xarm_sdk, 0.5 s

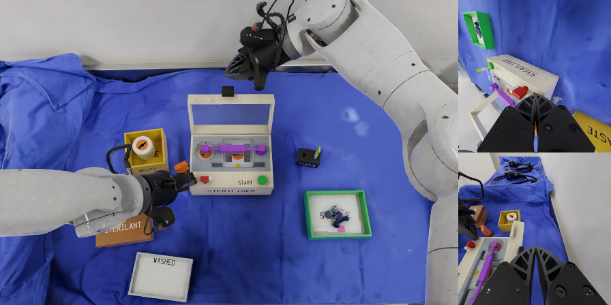R 561 13 189, 1 75 -67, 100 -1 0, 0. L 344 105 81, 37 -54 -76, -12 78 -61, 0. Camera 115 21 825, 37 0 -93, -1 -100 0
right.set_servo_cartesian([560.7, 13.1, 188.9, 179.6, -48.2, 89.8])
right.set_gripper_position(0)
left.set_servo_cartesian([344.2, 105.3, 81.5, -141.3, 12.7, -161.0])
left.set_gripper_position(0)

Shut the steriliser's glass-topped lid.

right.set_servo_cartesian([555.9, 13.5, 167.1, 179.5, -48.2, 89.9])
left.set_servo_cartesian([343.1, 107.1, 78.5, -141.8, 12.6, -161.2])
